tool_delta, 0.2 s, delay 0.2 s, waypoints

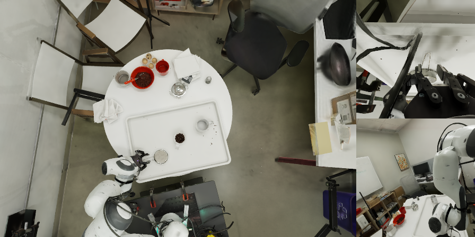R -194 1478 -51, 59 80 12, -21 0 98, 42. Camera 1506, 0 99 15, 100 0 0

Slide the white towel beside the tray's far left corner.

R494499487500501501499
